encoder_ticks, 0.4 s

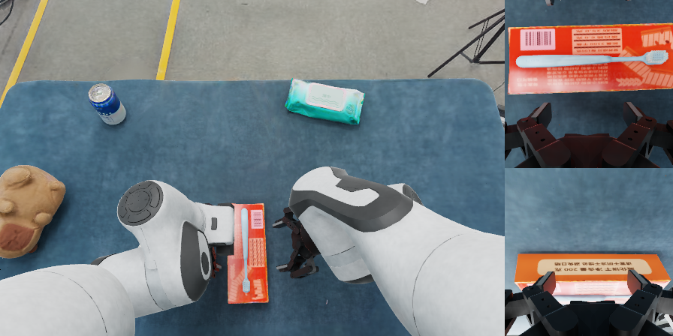R joints 12 7 3 -152 70 143 -8, 364 -69 66, -6 57 -82, -100 -9 1, 85. L joints -38 3 10 -157 -44 162 57, 362 68 70, 1 -24 -97, -100 -3 0, 85. Camera 216 -6 859, 39 0 -92, 2 -100 1
2187,2123,2083,314,2848,3679,1954,85,1619,2081,2167,264,1551,3887,2700,85

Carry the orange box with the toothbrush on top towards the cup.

2154,1922,2058,271,2671,3581,2140,85,1687,1860,2165,227,1812,3740,2468,85
